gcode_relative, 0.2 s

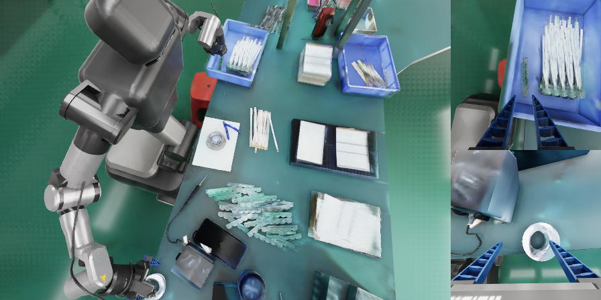R 177 -632 69, 43 0 -90, 0 -100 0, 101. L 77 491 135, -6 47 -88, 99 13 1, 32. Camera 404 -400 1038, -11 36 -93, 95 30 0

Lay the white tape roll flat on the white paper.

T1 G91 G1 X-0.4 Y0.0 Z-0.2 A0.0 B-0.1 C0.0 S96.9
T2 G91 G1 X0.0 Y0.0 Z0.0 A0.0 B0.0 C0.0 S33.5
